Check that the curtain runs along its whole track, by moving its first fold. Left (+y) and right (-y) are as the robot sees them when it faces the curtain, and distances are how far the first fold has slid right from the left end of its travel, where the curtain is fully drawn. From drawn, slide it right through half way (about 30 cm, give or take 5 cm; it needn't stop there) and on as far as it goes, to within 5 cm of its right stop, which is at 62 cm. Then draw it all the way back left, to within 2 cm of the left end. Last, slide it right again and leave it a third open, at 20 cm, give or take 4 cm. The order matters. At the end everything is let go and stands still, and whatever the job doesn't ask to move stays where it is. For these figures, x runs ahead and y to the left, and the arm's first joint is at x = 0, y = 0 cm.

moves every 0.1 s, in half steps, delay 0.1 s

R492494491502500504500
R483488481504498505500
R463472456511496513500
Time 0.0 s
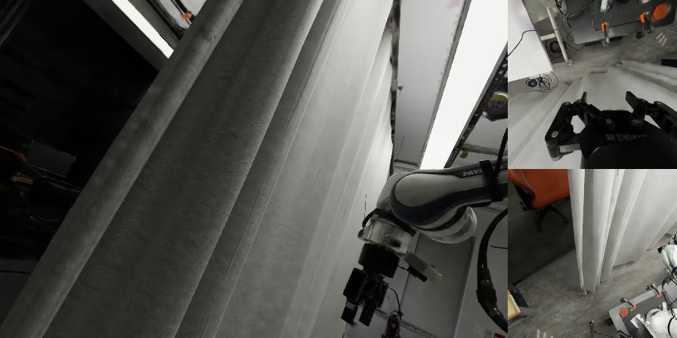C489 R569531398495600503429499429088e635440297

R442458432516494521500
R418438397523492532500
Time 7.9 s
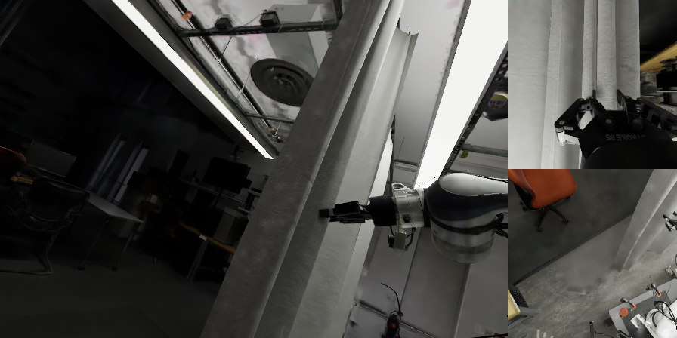C489 R541478429420541544451500413049e669456316

R565494639
R555494620
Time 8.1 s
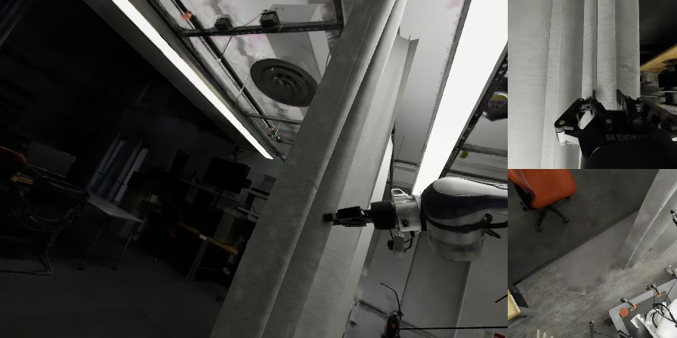C489 R547479439420541544451500413049e669457321

R548494601
R534494577
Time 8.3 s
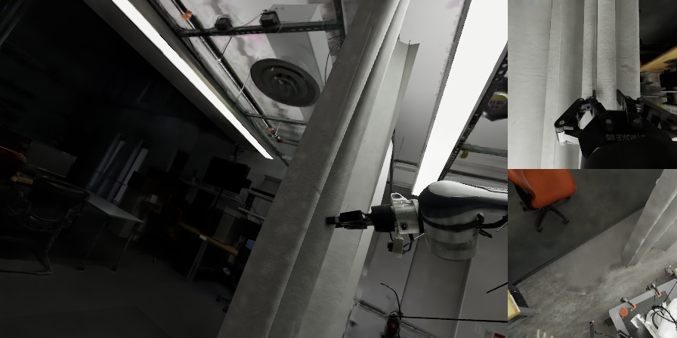C489 R552479450421541544451500413049e669459327

R525494561
R515494541
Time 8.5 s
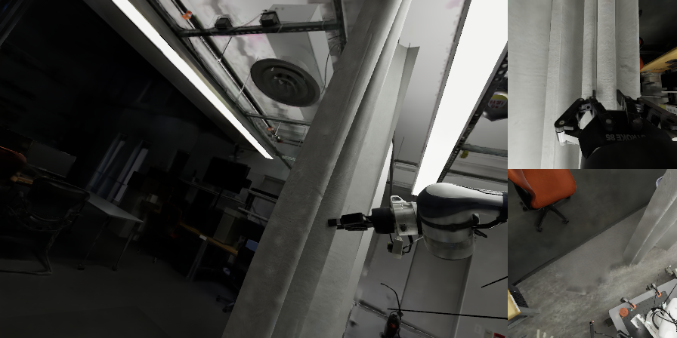C489 R554479454421542544451500413049e669459329

R509494528
R503494518
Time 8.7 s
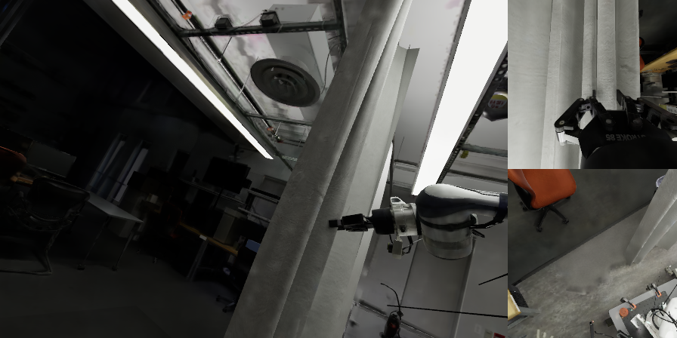C489 R556479457421542544451500413049e669460331

R500494512
R498494508
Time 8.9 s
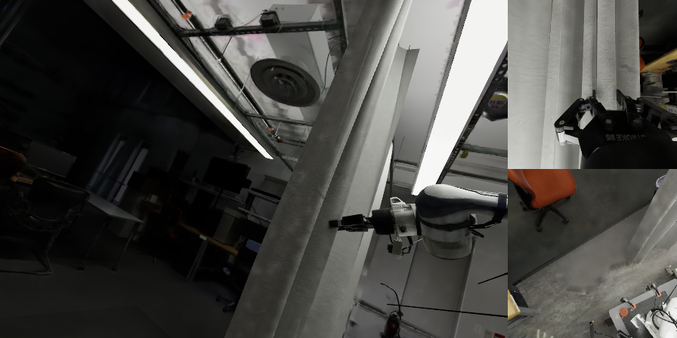C489 R556479458421542544451500413049e669460331

R498494508
R499494506
R499494506
R497494505
R499494506
R492494493
R488496481
R472496452
R458496420
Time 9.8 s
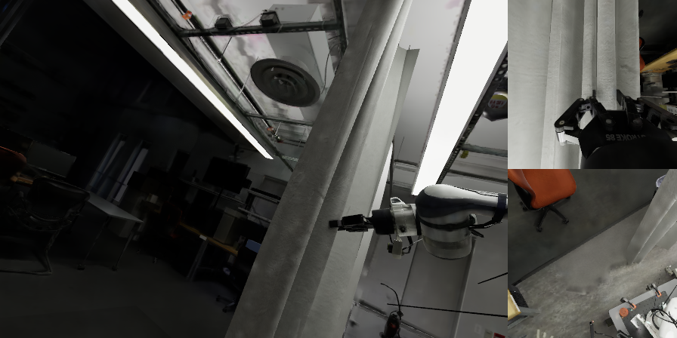C489 R556479457421542544451500413049e669460331

R438498376
R422498344
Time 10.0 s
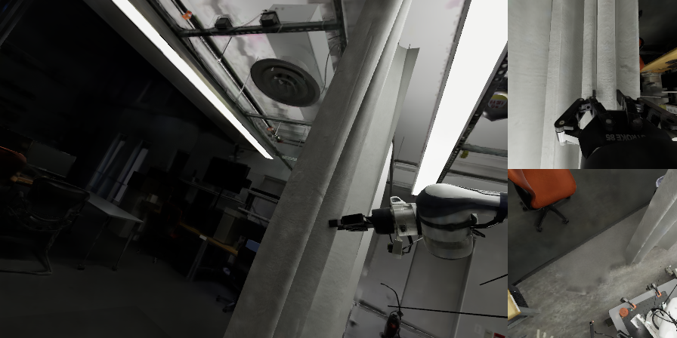C489 R553479452421542544452500412049e669459328

R412498324
R409498318
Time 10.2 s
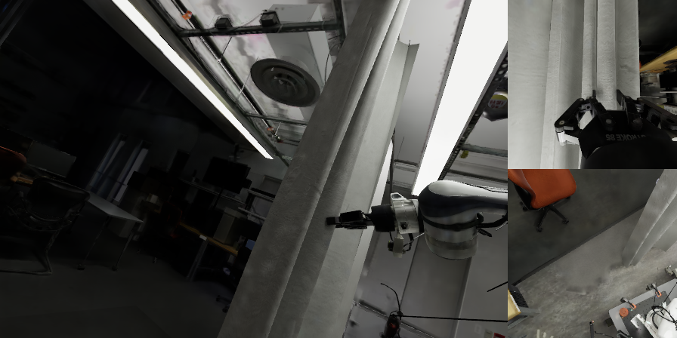C489 R548479441421542544452500412049e669457322

R408498320
R410498321
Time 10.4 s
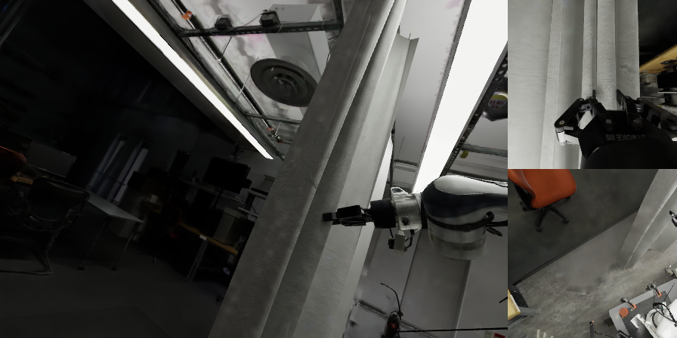C489 R543479432421543544452500412049e669456317

R409498322
R409496322
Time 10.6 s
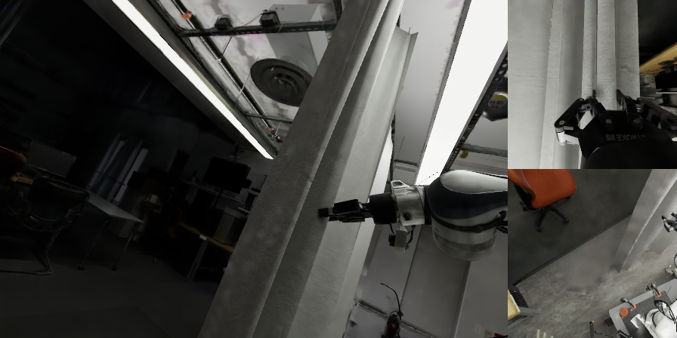C489 R537479420421543544452500412049e668454311

R409496322
R410496323500498504490
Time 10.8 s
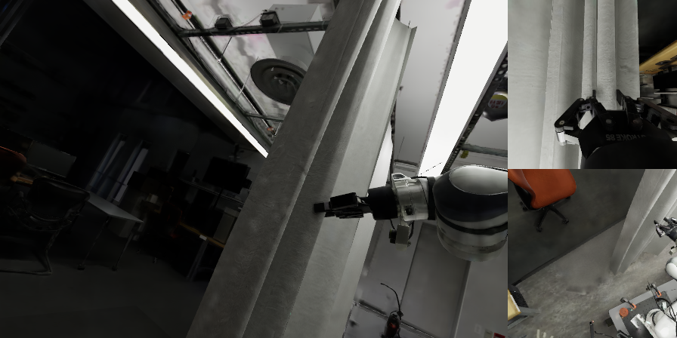C489 R530479406421543544452500412049e666453304

R409496325500498504490
R411496326500498504490
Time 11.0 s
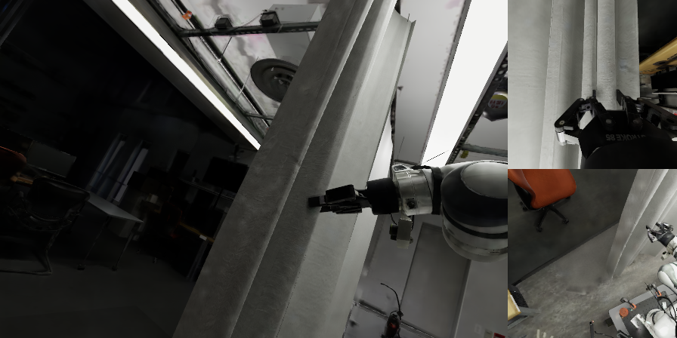C489 R523478393421543544452501412049e664452298

R412496329499498506490
R413496332499498506490
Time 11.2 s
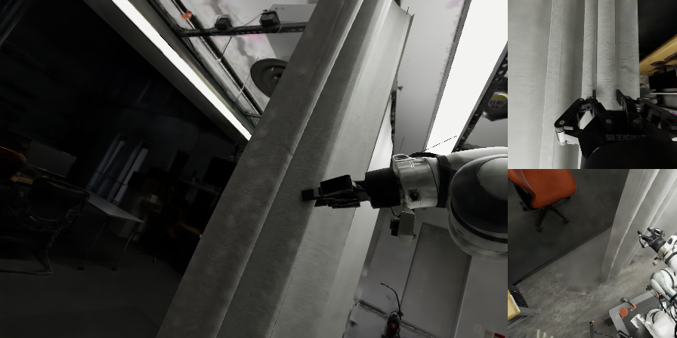C489 R519478384421543544452501412049e662452293

R414496333499498506490
R414496333499498506490
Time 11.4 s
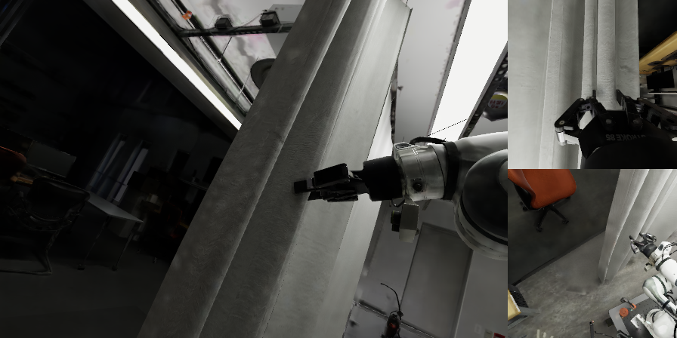C489 R513478372421543544452501412049e660452287

R415496335
R416496338
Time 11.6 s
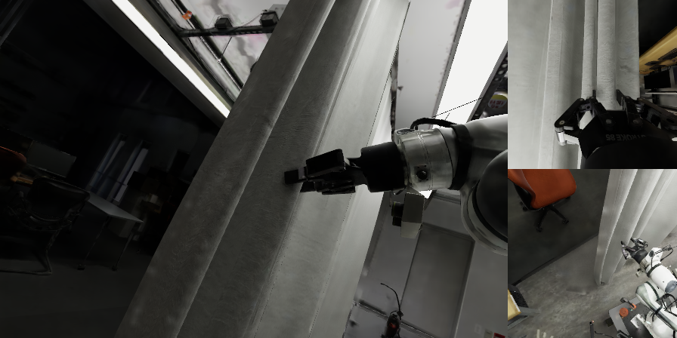C489 R506478360421542543452501412049e657452282

R422496351
R430496362
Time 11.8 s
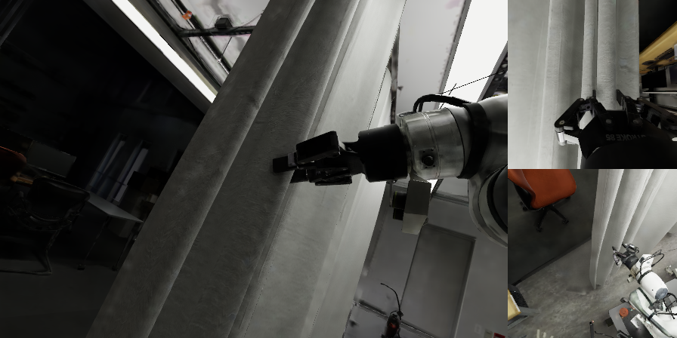C489 R500478348420541543453501412049e654453276

R442496385
R451496405
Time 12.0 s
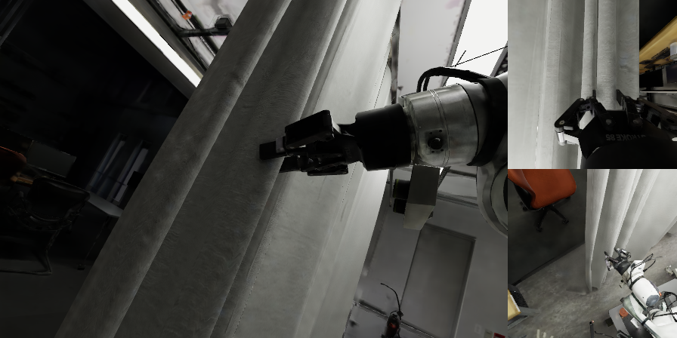C489 R495478338419540543454501411049e652453272

R463496428494502499490
R472496445494502499490
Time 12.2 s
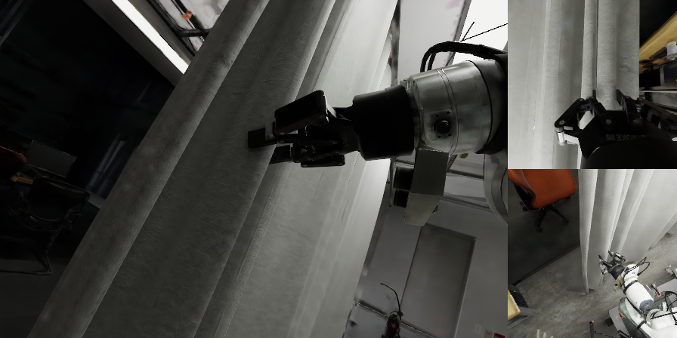C489 R491478331419540543454501411049e650454269

R481496461494502499490
R487496474494502499490
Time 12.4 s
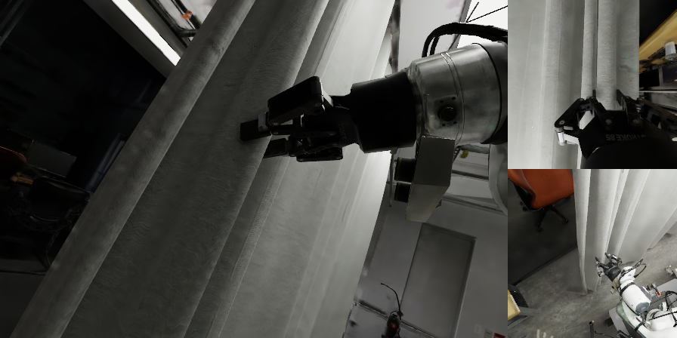C489 R489478326419540543454501411049e649455267

R491496483494502499490
R495496488494502499490
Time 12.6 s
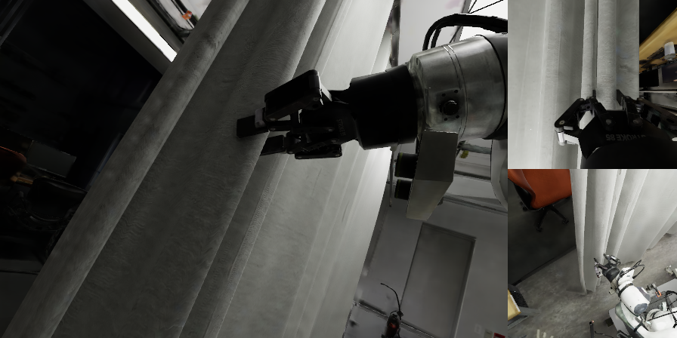C489 R488478325419540542454501411049e648455267

R496496491496502500490
R496496491496502500490
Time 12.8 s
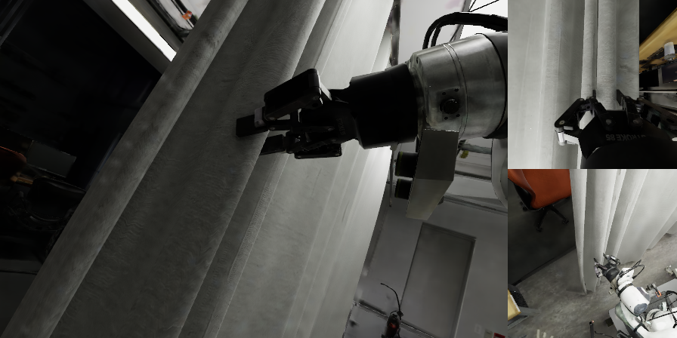C489 R488478325419540542454501411049e648455267

R496496491496502500490
R497496494496502500490
R499496495
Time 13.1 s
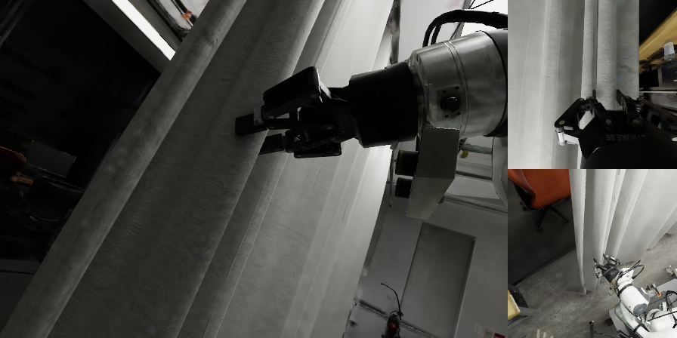C489 R488478325419541542454501411049e648455267

R498496496
R503496506
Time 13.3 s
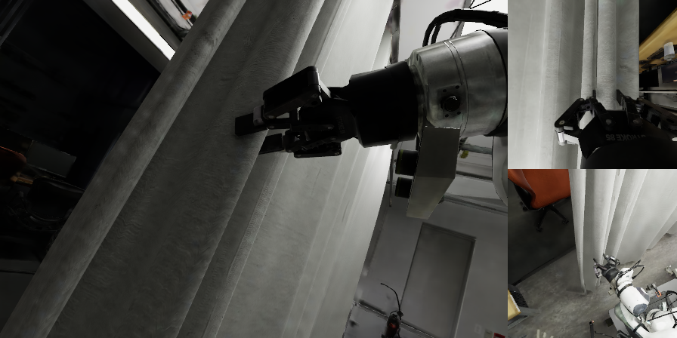C489 R488478325419541542454501411049e648455266

R509496517
R523496544
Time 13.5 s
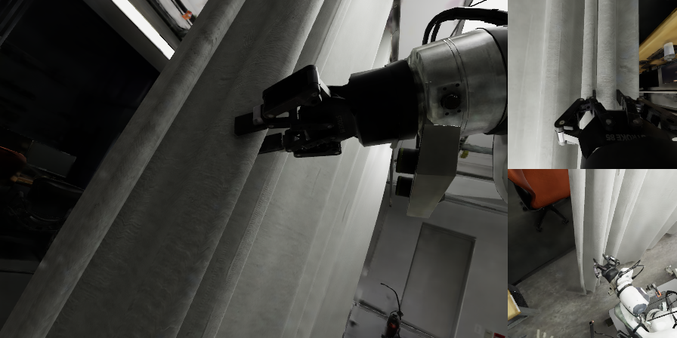C489 R488478324419541542454501411049e648455266

R536496569
R556498607
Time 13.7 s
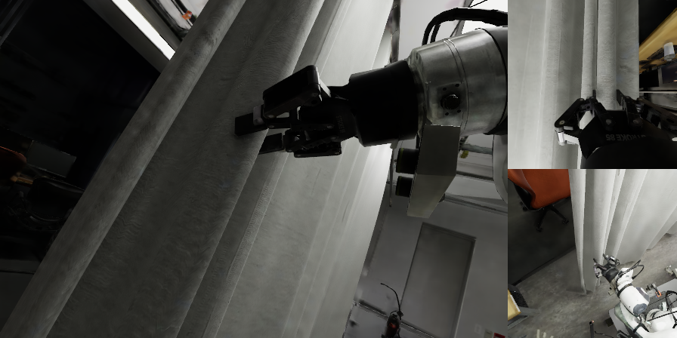C489 R488478325419541542454501411049e649455267

R570498635
R576498648
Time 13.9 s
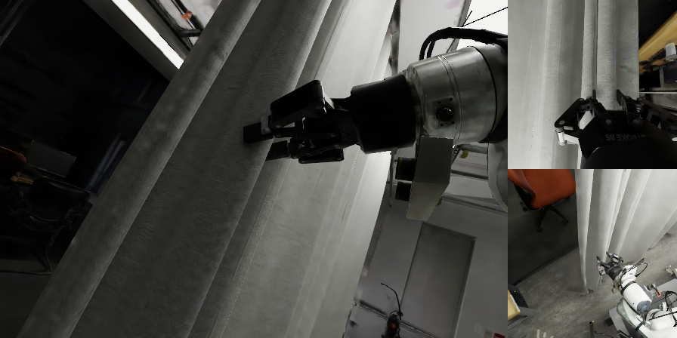C489 R492478332420542543453501412049e650454269

R577496651
R570496638
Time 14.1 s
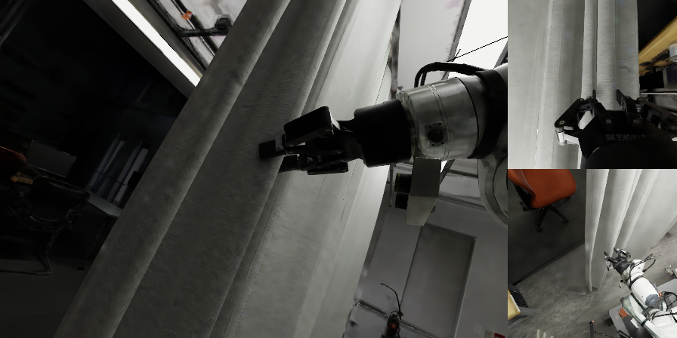C489 R499478345421544543453500412049e653453275

R562496624500498507490
R550496601500498507490
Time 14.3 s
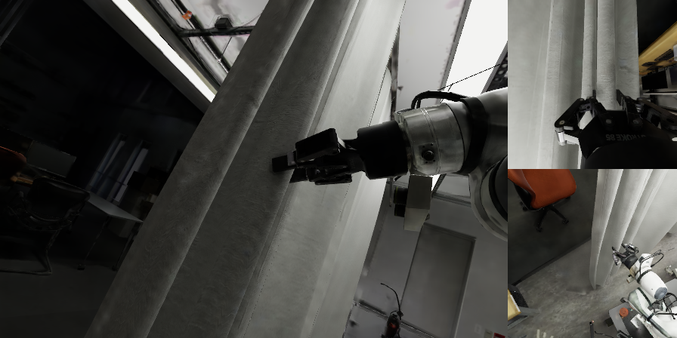C489 R502478353421544543452500412049e655452278

R542496582500498507490
R531496562500498507490
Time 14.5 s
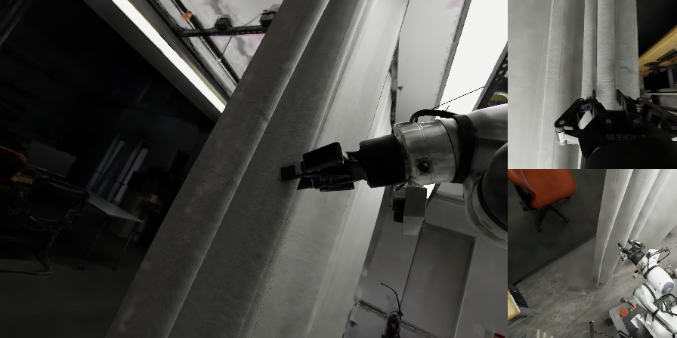C489 R507478362421544543452500412049e657452282

R524496546502498508490
R515496530502498508490
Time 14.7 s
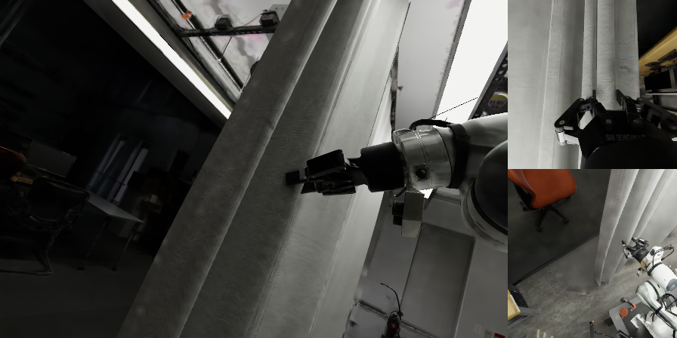C489 R509478366421544543452500412049e658452284

R510496519502498508490
R505496512502498508490
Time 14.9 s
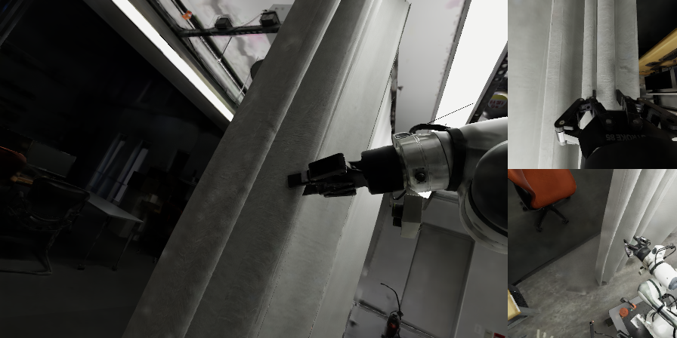C489 R510479367421544543452500412049e658452284

R503496506502498508490
R503496506502498508490
